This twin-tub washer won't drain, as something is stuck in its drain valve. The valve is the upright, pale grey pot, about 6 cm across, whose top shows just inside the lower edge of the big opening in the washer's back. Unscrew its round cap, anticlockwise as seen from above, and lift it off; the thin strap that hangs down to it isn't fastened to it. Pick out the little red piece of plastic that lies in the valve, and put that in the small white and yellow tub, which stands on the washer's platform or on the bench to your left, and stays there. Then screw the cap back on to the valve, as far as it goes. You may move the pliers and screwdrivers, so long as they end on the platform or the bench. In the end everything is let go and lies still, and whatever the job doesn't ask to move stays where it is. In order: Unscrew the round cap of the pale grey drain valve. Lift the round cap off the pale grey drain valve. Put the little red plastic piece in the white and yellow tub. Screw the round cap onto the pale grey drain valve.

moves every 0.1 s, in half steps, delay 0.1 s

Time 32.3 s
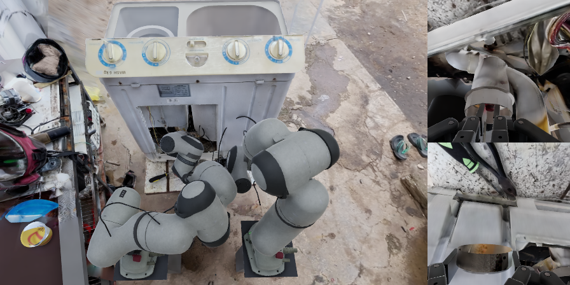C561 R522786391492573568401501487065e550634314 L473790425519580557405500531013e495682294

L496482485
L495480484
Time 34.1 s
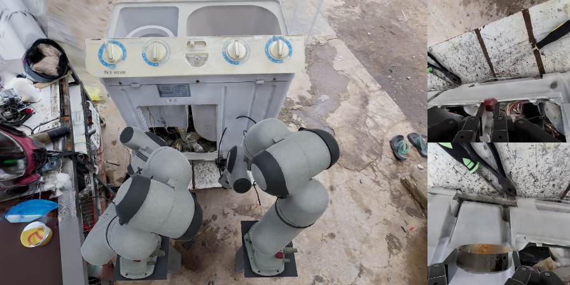C561 R522786391492573568401501487065e550634314 L447778390531593520407526524013e469647290

L426490452481500488490
L425492449484500488490
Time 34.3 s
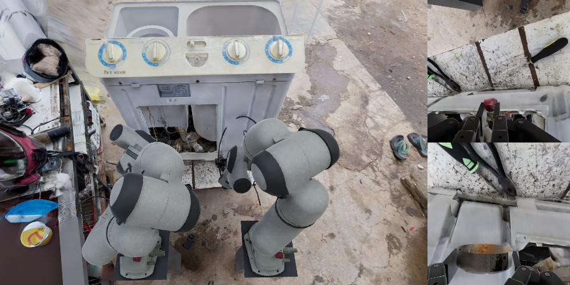C561 R522786391492573568401501487065e550634314 L440777385534593513407531522013e466646293

L422492447487498490490
L423490450489498492490
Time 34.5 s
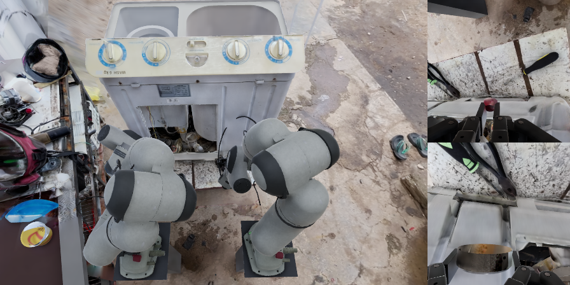C561 R522786391492573568401501487065e550634314 L431776380537592509408535519013e464644297

L422490447490498490490
L419492448491496488490
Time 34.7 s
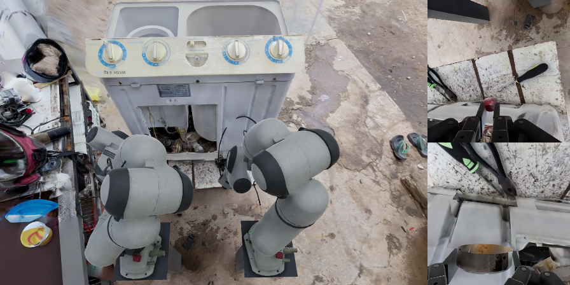C561 R522786391492573568401501487065e550634314 L425775377539592506409537517013e462643299

L418494446494496491490
L418494446496496492490
